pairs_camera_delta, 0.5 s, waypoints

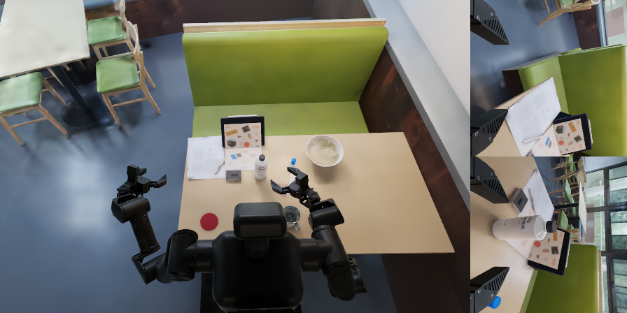R 213 87 1353, -56 -42 72, 79 -53 31, 108. L -397 80 1371, 29 -35 89, 94 28 -20, 108. Camera 1343, -2 -52 -85

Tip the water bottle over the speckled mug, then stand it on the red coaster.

R: position x=-24 y=-6 z=+9 rotation rx=+1.9 ry=-3.3 rz=-3.0
